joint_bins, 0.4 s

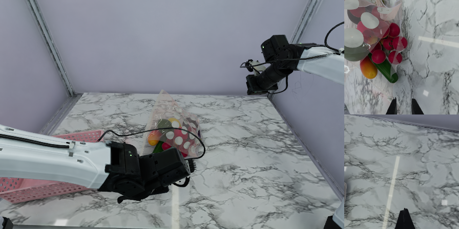R joints 10 111 104 -50 0 0, 489 -313 204, 54 10 -83, 18 -98 0, 0. L joints -74 105 71 -32 -36 15, 205 31 103, 66 -16 -74, -75 -21 -63, 19. Camera -89 2 574, 76 -1 -65, 0 -100 2

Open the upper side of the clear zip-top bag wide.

128 128 128 127 129 128 0 122 185 193 91 111 106 54
